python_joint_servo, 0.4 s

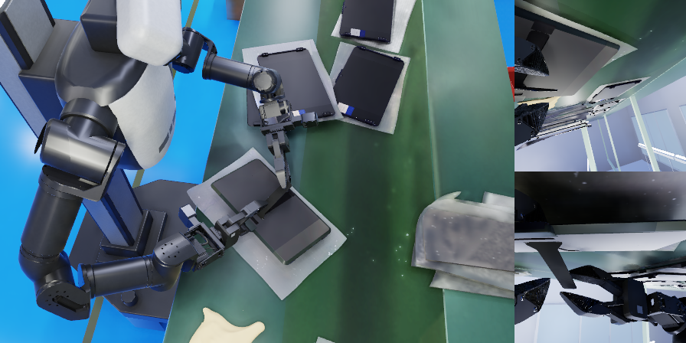R joints 21 -36 21 -106 77 -19 -9, 336 -61 62, 64 73 -24, 16 18 97, 53. L joints -6 21 -8 -89 66 63 -30, 389 9 89, 26 -94 -20, -23 -27 93, 33. Camera 404 -660 1242, -7 52 -85, 99 14 0
right.servo_j([0.367, -0.633, 0.368, -1.844, 1.340, -0.337, -0.161])
right.gripper.move(0.053)
left.servo_j([-0.097, 0.365, -0.143, -1.559, 1.151, 1.095, -0.523])
left.gripper.move(0.033)

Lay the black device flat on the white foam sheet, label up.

right.servo_j([0.367, -0.633, 0.368, -1.845, 1.340, -0.337, -0.161])
right.gripper.move(0.052)
left.servo_j([-0.079, 0.417, -0.140, -1.575, 1.195, 1.090, -0.530])
left.gripper.move(0.034)
